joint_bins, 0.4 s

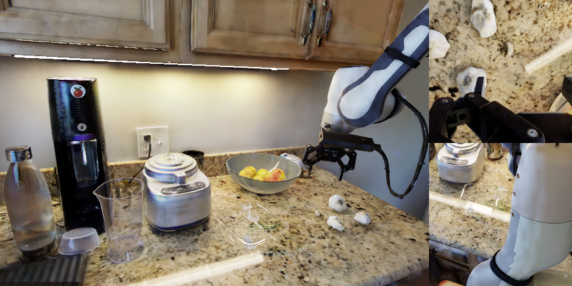R joints 7 21 -1 -130 -3 156 46, 556 50 142, 7 -4 -100, 62 79 1, 87. Camera 65 670 465, 87 -40 -30, -40 -91 5

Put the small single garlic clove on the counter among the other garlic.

128 126 128 128 128 126 128 255
